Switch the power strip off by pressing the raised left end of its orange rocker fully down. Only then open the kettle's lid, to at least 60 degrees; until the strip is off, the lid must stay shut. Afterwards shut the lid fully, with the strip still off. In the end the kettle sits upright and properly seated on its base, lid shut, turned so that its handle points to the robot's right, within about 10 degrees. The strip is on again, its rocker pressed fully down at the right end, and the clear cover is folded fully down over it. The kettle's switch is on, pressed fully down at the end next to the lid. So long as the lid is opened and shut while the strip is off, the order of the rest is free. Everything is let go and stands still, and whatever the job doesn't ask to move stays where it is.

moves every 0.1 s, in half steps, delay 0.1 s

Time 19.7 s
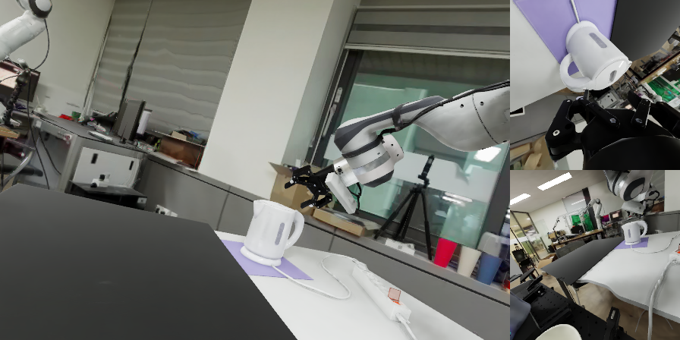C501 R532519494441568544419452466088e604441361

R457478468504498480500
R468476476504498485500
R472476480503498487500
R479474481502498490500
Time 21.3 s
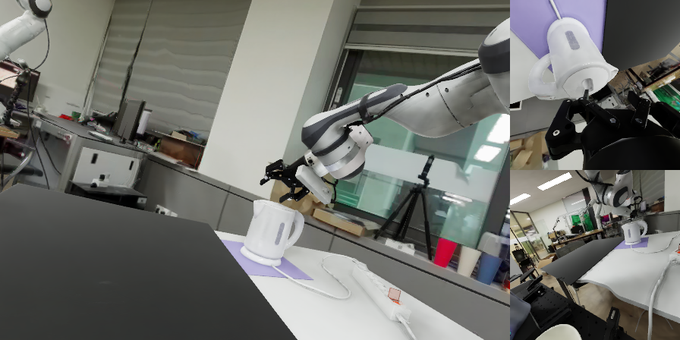C501 R515521492448572546415461465088e590439362

R498468492
R497472490
R499478489
R500492487
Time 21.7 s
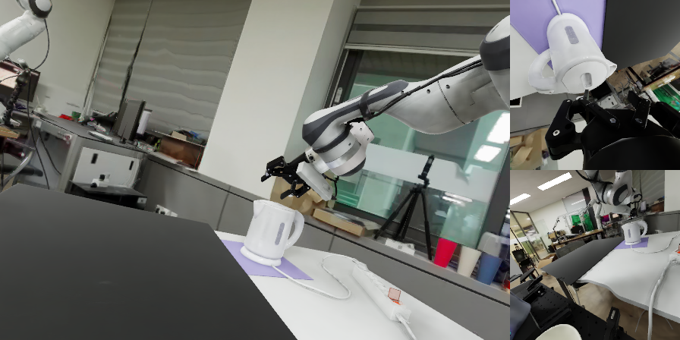C501 R515517493448571547415462464088e590438361

R504502485495498498500
R504508487
R504508491
R502504495
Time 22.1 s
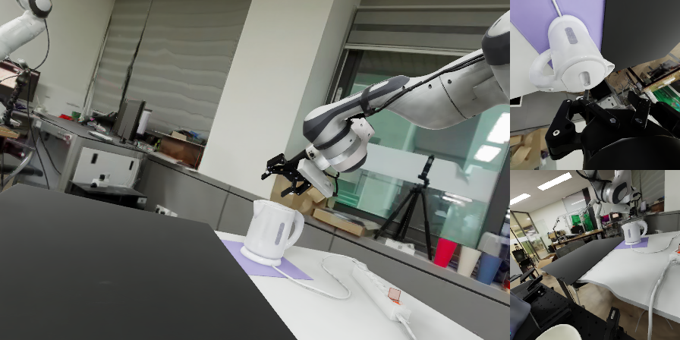C501 R515516491449573546415463463088e589436360

hold
hold
hold
hold
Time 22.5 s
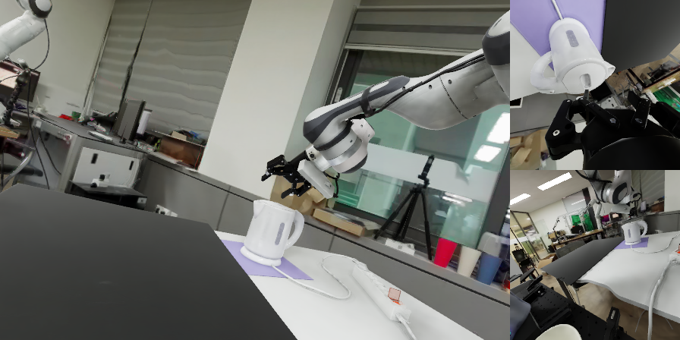C501 R516517491449573545415463464088e590436360

hold
R496498500
R496498500
hold
hold
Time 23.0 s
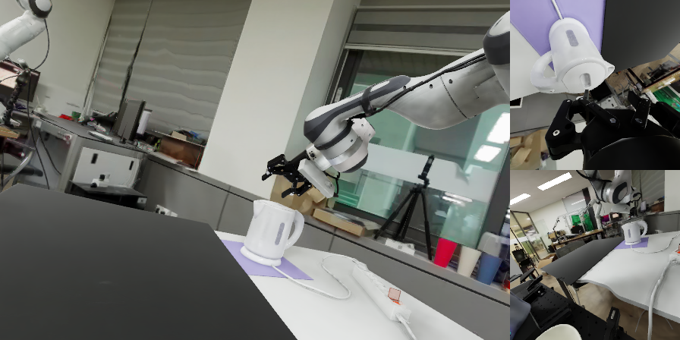C501 R516517491449573545415462464088e590436360

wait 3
R497516499502498499500
R496526497
R497526499504498500500
R496530502
R496530506506498504500
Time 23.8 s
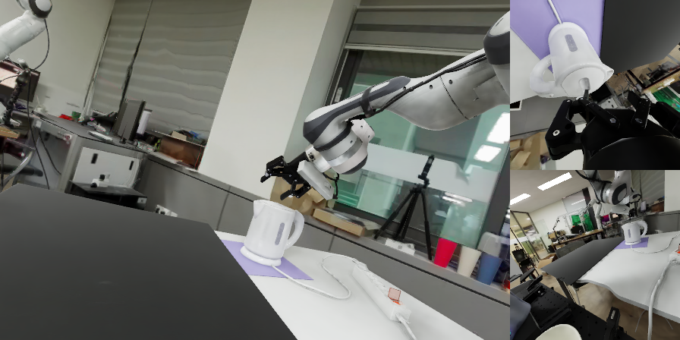C501 R515519489448574544415462464088e590436360

R494526510508498503500
R492526511507498505500
R490524512507498505500
R490520512507498505500
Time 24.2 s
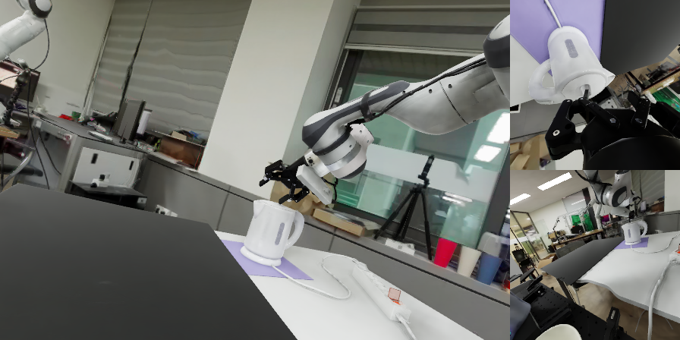C501 R515522488447573543415461464088e591437361

R491520513505498506500
R491520513506500508500
R492516515506500508500
R495512516507500505500
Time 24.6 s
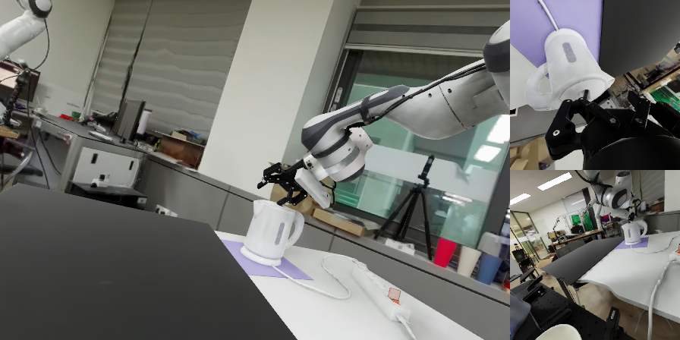C501 R514524487446573542417458464088e592438362

R495508516506500504500
R495506516508500503500
R495506516508500503500
R495506516508500503500
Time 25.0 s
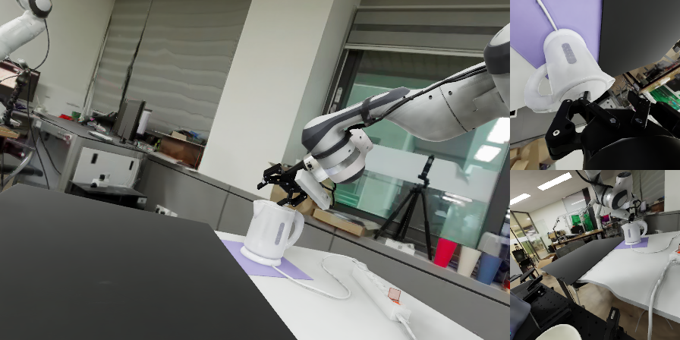C501 R514525487445572542417457464088e592439362

R494508514505500502500
R496508511
R498508510
R499508507
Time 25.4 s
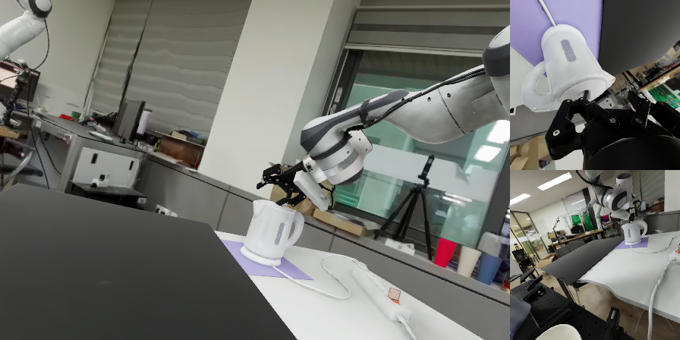C501 R513525489444570544417458463088e592440362

R498508505
R499508503
R500508500
R499508498
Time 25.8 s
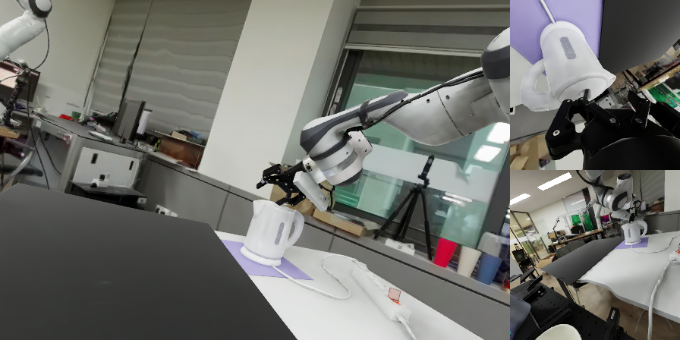C501 R513525490444570545418457463088e592441363

R499508498
R499508498
R501508497
R501508497
R501508497
R501502497495498507500
R503496496490498516500
R504488498486498525500
R507482496482498531500
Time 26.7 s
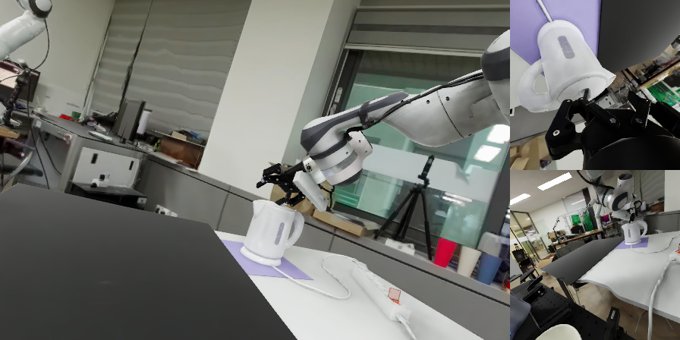C501 R513524490440568543420452464088e594443363

R509476496482498536500
R509472496482498536500
R512470496481498538500
R513470498479498539500
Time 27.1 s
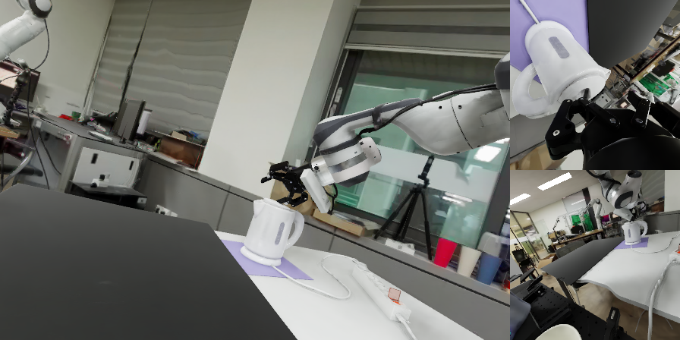C501 R514520491431561539428439468088e600446364

R515470499479496539500
R515470499480496541500
R518470500480496541500
R518472500480498541500
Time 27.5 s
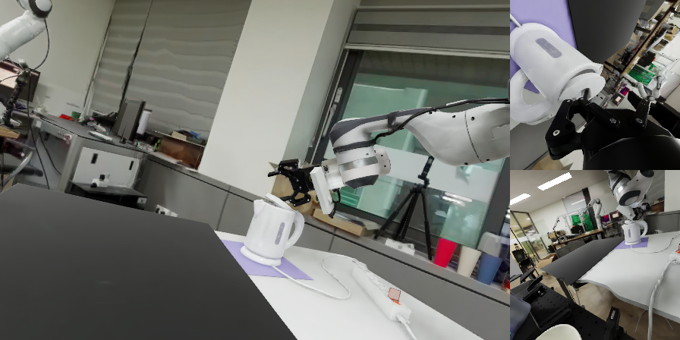C501 R516516492420550534441424474088e606451364

R521474501479498539500
R521474503479498539500
R522476504479498539500
R524478504479496539500
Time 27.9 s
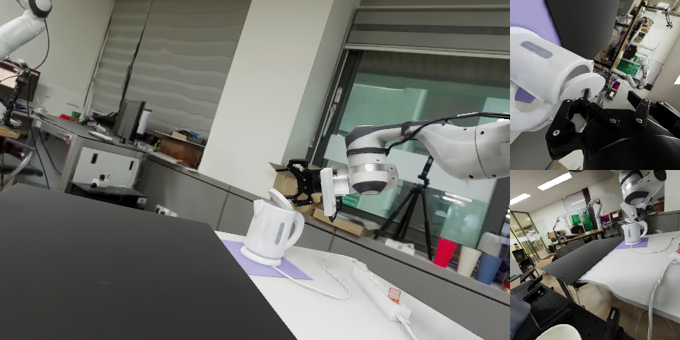C501 R518511493412535531458411481088e610458365

R521482503483496533500
R519486502486498530500
R511494499491498513500
R505498497497498499500
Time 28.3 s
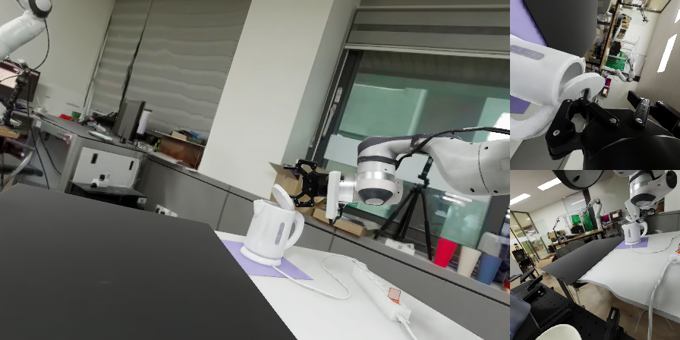C501 R522508494406520528476404488088e612464365

R503502496505498479500
R504504496511498463500
R511500499517498449500
R519494502522500440500
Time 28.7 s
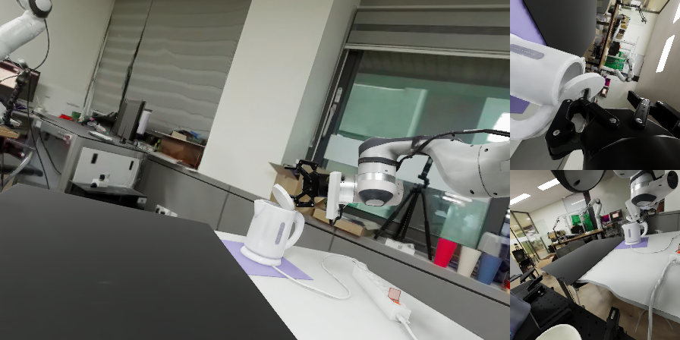C501 R522508494407523528472405485088e611464365

R526480503523500435500
R529464499523500435500
R524460495522500436500
R516460487521502438500
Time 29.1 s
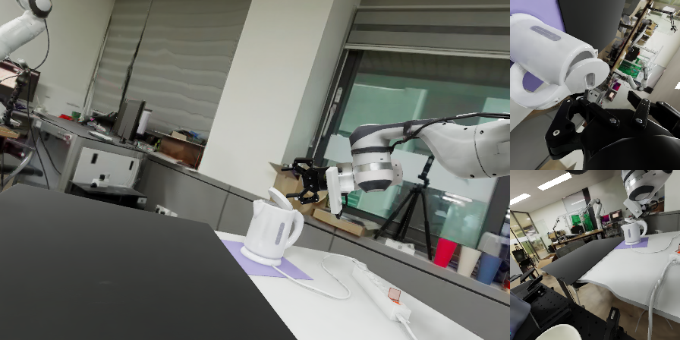C501 R523509497416544533447420472088e607455365

R509464482519504439500
R507468479519504439500
R508474476519504439500
R513476478518504442500
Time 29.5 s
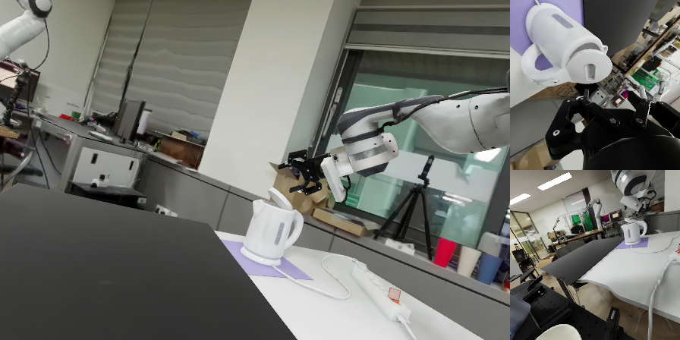C501 R522507497430560539429440464088e602445363

R516486479518506442500
R517494480519506444500
R517506480521508443500
R515512481522508445500
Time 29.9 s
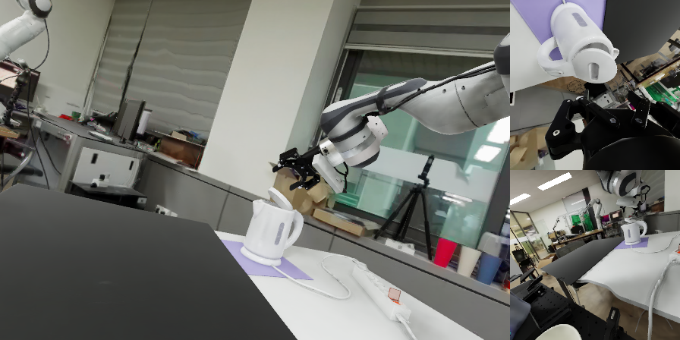C501 R521510497447571546416464458088e593438361

R515512481520508450500
R518506482518506455500
R521498485515506463500
R527486487510506475500
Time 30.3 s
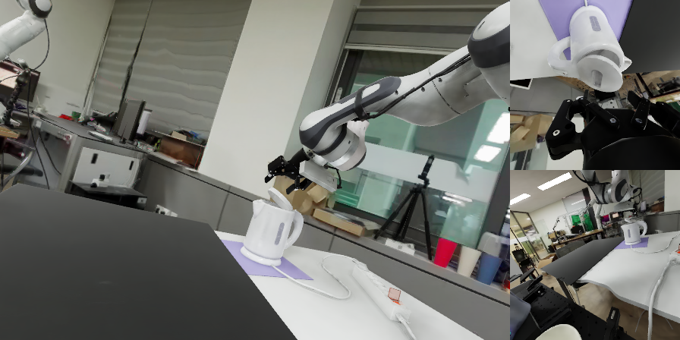C501 R519516496462576552411486456088e584436360

R530482487510508479500
R530480487508508480500
R527484487510508479500
R521486485510506479500
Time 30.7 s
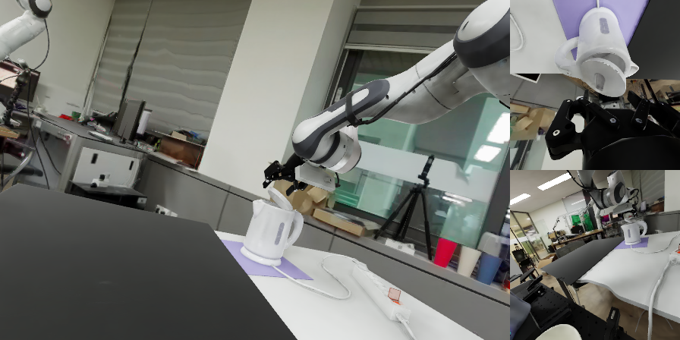C501 R520519497471577556410498456088e578436359

R519486484509506482500
R519480484505506488500
R522474487504508494500
R525470487503508496500
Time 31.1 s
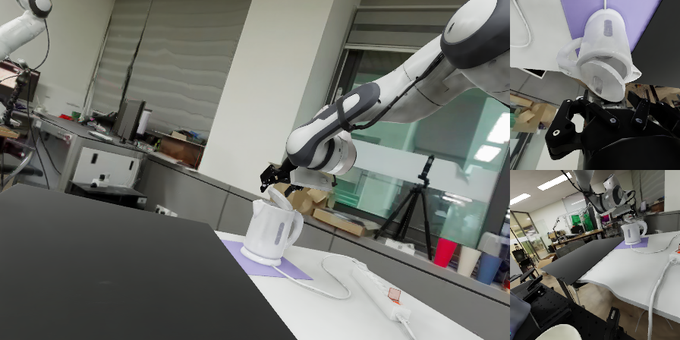C501 R519521496477577559411508456088e574436358

R527470487502508499500
R524470486500506500500
R522470487500506500500
R520474486
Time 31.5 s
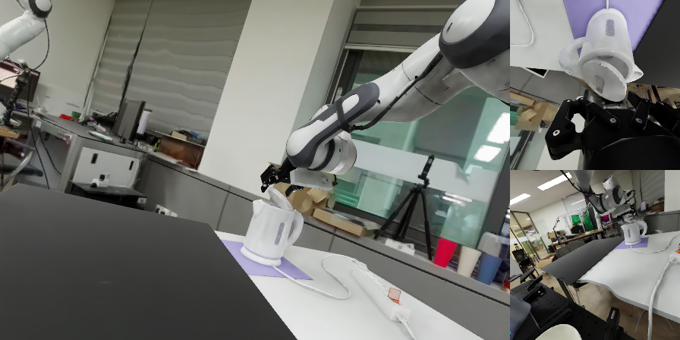C501 R520520497479577560410509457088e573435358

R516484483
R510496484
R504506487
R499510494
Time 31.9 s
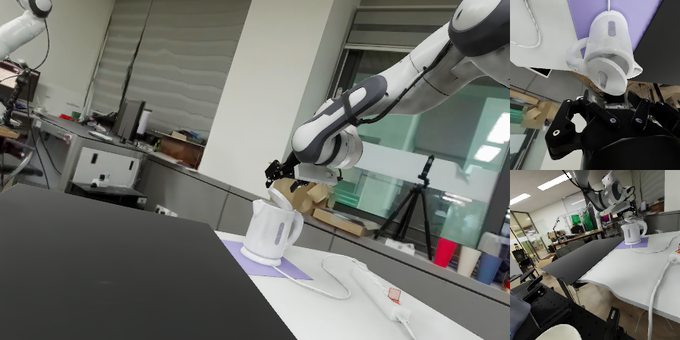C501 R523516495480577561409509459088e574431356

R497508499
R496504504
R496500506
R496500506
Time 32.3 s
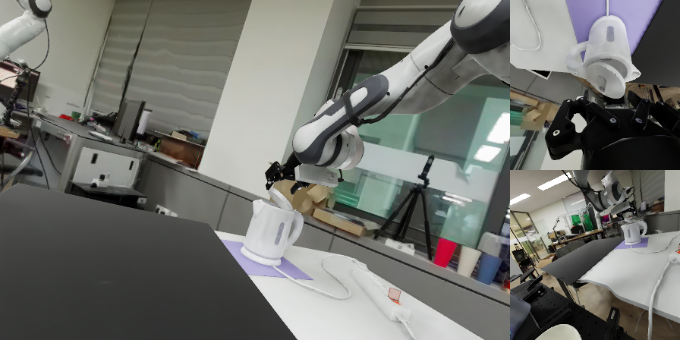C501 R523517494480578560409509459088e574430356

R496500506
R496500506
R496500506
R496500506
R497500508
R499500507
R499516507
R501532506501500502500
R504544509500500504500
R508548512498500505500
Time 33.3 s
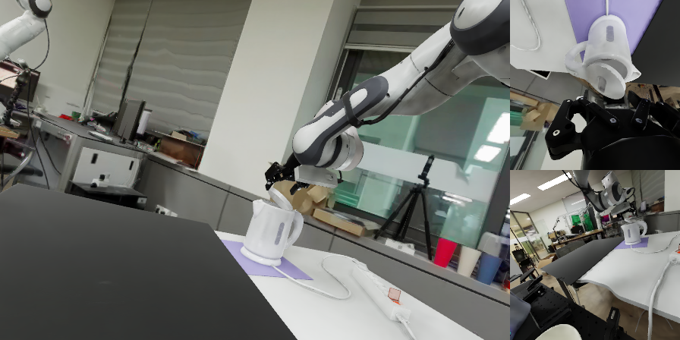C501 R523519494480577560409508459088e575431356

R517524516497500508500
R523496520497498513500
R527470522495498516500
R530456521493498517500
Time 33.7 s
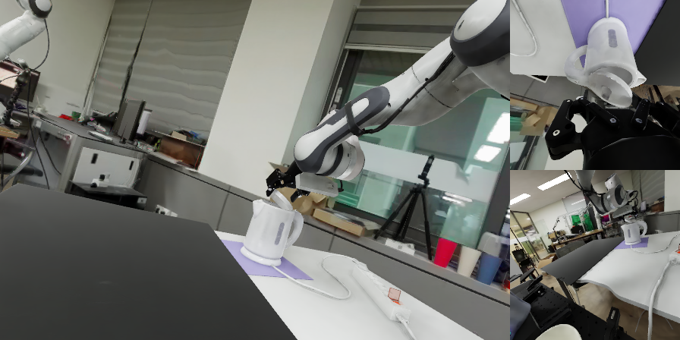C501 R526521496476577559409502460088e579434358

R531456518490498516500
R532460515488496517500
R533466513488496517500
R536472513488496517500
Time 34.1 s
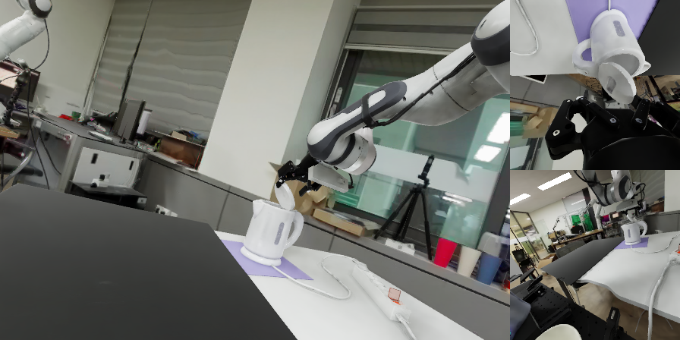C501 R531514499470576557408494460088e586433359

R521486507490496512500
R505498502493494508500
R490508498496494504500
R481514494495494503500
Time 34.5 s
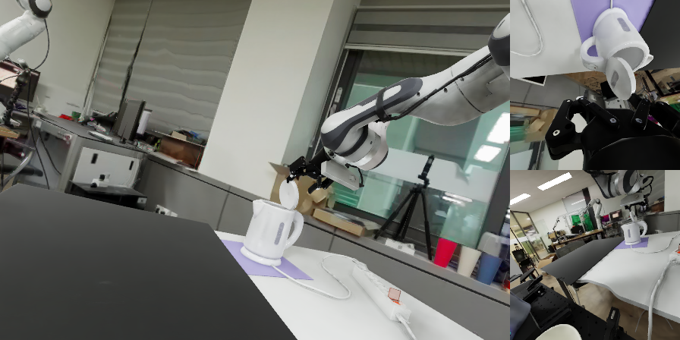C501 R537510501466576556409487461088e592433359

R481514494496494500500
R484512495496494500500
R487508497
R491504500
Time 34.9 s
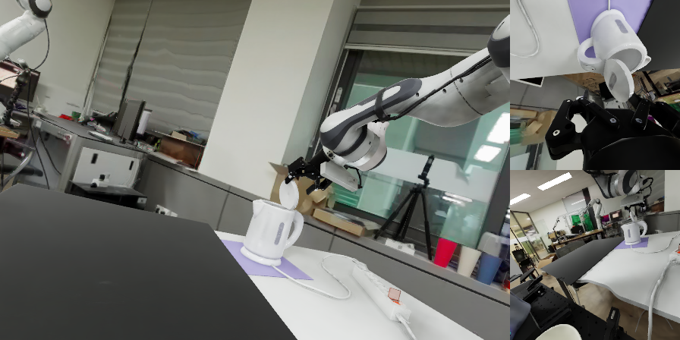C501 R536511500464576554410486459088e592434359

R496502500
hold
hold
R504500500
